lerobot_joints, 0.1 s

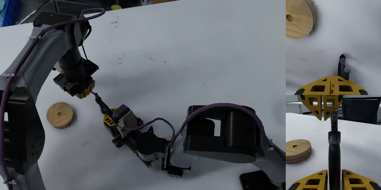R joints 70 133 48 79 37 3, 262 114 56, 84 54 -7, 54 -84 1, 13. L joints -20 113 96 -80 6 -58, 318 173 112, -15 -5 -99, 61 -79 -5, 0. Camera -59 79 806, 44 -8 -90, -19 -98 0
{"right_j1.pos": 69.9, "right_j2.pos": 132.8, "right_j3.pos": 48.4, "right_j4.pos": 79.2, "right_j5.pos": 36.9, "right_j6.pos": 2.6, "right_grip.pos": 14, "left_j1.pos": -20.5, "left_j2.pos": 113.3, "left_j3.pos": 96.3, "left_j4.pos": -80.0, "left_j5.pos": 5.6, "left_j6.pos": -58.2, "left_grip.pos": 0}

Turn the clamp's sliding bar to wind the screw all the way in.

{"right_j1.pos": 69.7, "right_j2.pos": 132.9, "right_j3.pos": 47.6, "right_j4.pos": 78.1, "right_j5.pos": 34.2, "right_j6.pos": 3.5, "right_grip.pos": 0, "left_j1.pos": -24.7, "left_j2.pos": 120.1, "left_j3.pos": 104.5, "left_j4.pos": -78.7, "left_j5.pos": 4.7, "left_j6.pos": -57.9, "left_grip.pos": 0}
